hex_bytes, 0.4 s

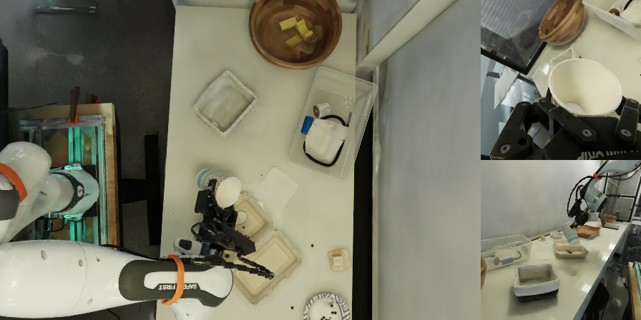R -47 913 1, 16 44 88, 55 70 -45, 83. Camera 1133, 0 100 8, 100 0 0

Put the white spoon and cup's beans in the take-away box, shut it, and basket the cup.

8AD6D79F77378586BC111
